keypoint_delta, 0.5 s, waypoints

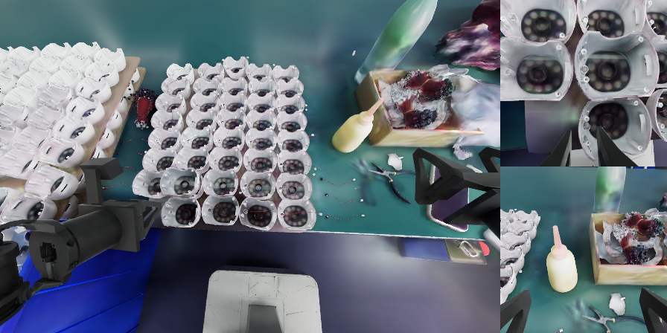R 291 234 115, 3 35 94, 100 -2 -3, 89. L -203 349 64, 20 85 48, 98 -18 -9, 21. Camera 424, -2 92 40, 100 2 0

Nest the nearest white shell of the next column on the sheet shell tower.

R498501499 L501533497502499502493500503
